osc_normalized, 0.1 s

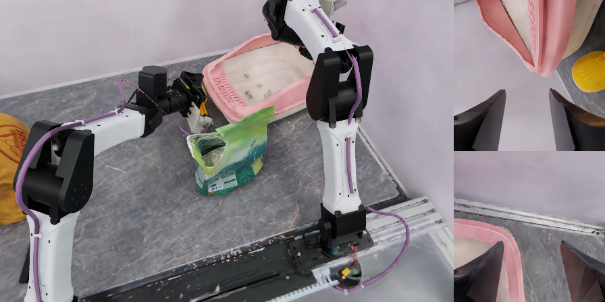R 418 -465 213, -4 -92 -40, -95 -9 30, 65. L 502 -112 132, 38 -85 -37, -2 39 -92, 46. Camera -119 -2 745, 52 -16 -84, -30 -95 0

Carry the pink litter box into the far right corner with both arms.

done
